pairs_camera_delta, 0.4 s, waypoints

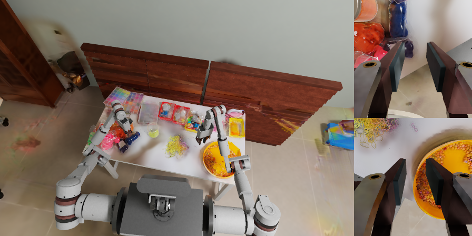R 158 152 1271, -2 54 84, 94 -28 20, 24. L -315 101 1276, -2 54 84, 70 61 -38, 27. Camera 1333, 3 -54 -84

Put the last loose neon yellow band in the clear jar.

done
